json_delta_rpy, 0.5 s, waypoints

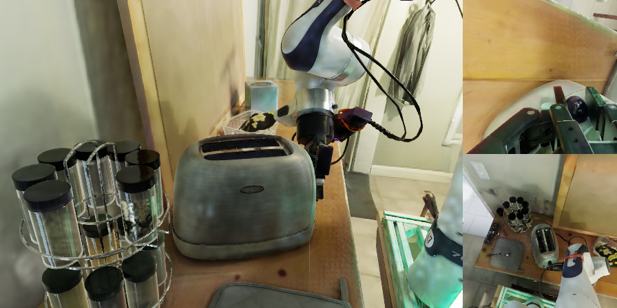R 272 -32 64, -14 67 -73, -32 66 68, 24. Camera 269 532 422, 27 -85 -44, -95 -30 -1

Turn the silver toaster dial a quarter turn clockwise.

{"arm": {"position": {"x": 5.6, "y": -4.5, "z": 0.0}, "rotation": {"roll": 21.1, "pitch": 10.3, "yaw": 3.1}, "grip": 0.00}}
